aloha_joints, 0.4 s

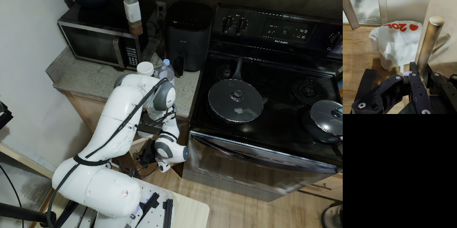R joints -1 65 -10 -125 85 119 -13, 286 82 -239, -10 80 -59, 99 13 0, 13. Camera -63 -241 892, 52 17 -83, 32 -95 0
[-0.012, 1.135, -0.168, -2.189, 1.481, 2.071, -0.226, 0.15]

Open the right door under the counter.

[0.034, 1.100, -0.221, -2.257, 1.447, 2.158, -0.293, 0.00]
